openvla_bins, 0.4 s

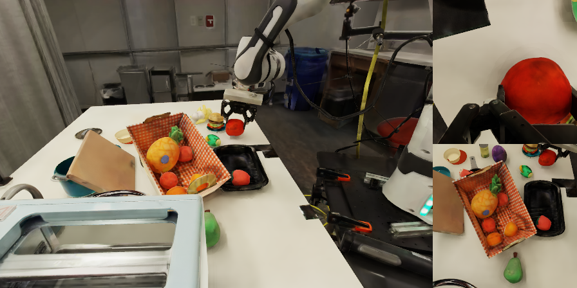R 78 -74 940, -13 83 54, -98 -20 7, 69. Camera 434, -2 -88 -48

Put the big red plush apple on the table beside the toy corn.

128 128 128 128 128 128 255
